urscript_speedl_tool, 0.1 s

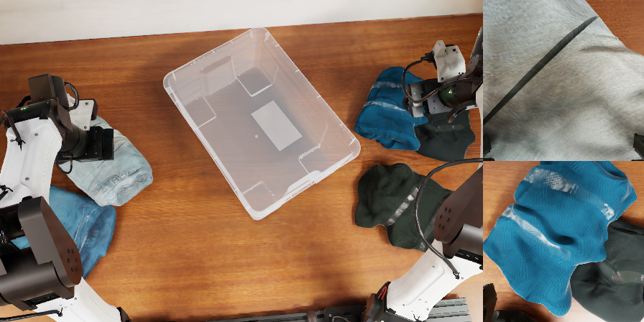R 396 749 422, -7 94 35, 98 0 18, 95. L -325 815 329, 2 98 18, 100 -3 7, 82. Camera 903, 0 94 35, 100 0 0

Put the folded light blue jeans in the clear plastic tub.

speedl(in_tool([0.000, 0.000, 0.000, 0.00, 0.00, 0.00]), a=5) # right
rq_move(0) # right
speedl(in_tool([0.034, 0.000, -0.104, 0.00, 0.00, 0.00]), a=5) # left
rq_move(142) # left
